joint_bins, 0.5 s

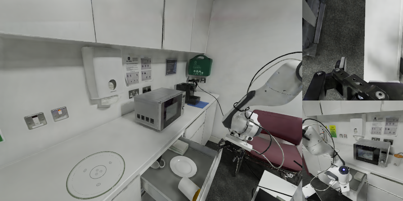R joints -10 3 -15 -158 46 154 9, 347 -141 -81, 14 26 -96, 96 21 19, 87. Camera 144 662 548, 74 -59 -32, -62 -78 0

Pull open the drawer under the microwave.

126 123 124 123 118 128 132 254
